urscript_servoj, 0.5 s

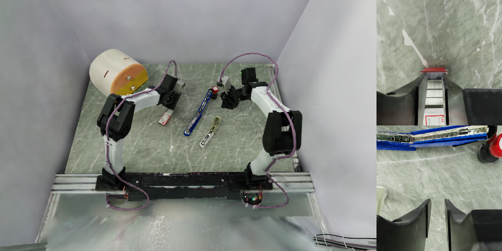R joints 5 97 70 -37 -37 -51, 367 -197 110, 31 62 -72, 90 -44 0, 19. L joints -31 118 80 -20 -1 0, 412 65 25, 48 -27 -84, -50 -86 -1, 18. Camera -185 -7 936, 46 -1 -89, -1 -100 1
servoj([0.0787, 1.6871, 1.2167, -0.6531, -0.6373, -0.8888]) # right
rq_move(198) # right
servoj([-0.5489, 2.0557, 1.3988, -0.3413, -0.0187, 0.0045]) # left
rq_move(201) # left

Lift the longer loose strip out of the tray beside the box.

rq_move(200) # right
servoj([-0.5503, 2.0025, 1.3900, -0.3261, -0.0212, 0.0047]) # left
rq_move(208) # left
